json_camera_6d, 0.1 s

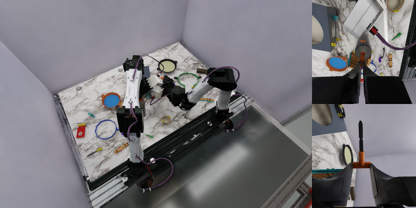R 51 -155 1011, -55 -71 45, 14 -60 -79, 41. L -87 -42 899, 23 43 87, 36 79 -49, 3. Camera 940, 0 -53 -85
{"right": {"position": [0.051, -0.155, 1.011], "rotation": [-0.824, 0.372, -0.427, 0.136, -0.603, -0.786], "gripper": 0.041}, "left": {"position": [-0.087, -0.042, 0.899], "rotation": [0.902, -0.431, -0.028, 0.362, 0.791, -0.493], "gripper": 0.003}}

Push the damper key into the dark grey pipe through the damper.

{"right": {"position": [0.046, -0.121, 1.001], "rotation": [-0.778, 0.456, -0.431, 0.100, -0.588, -0.803], "gripper": 0.030}, "left": {"position": [-0.087, -0.042, 0.899], "rotation": [0.902, -0.431, -0.027, 0.362, 0.790, -0.494], "gripper": 0.000}}
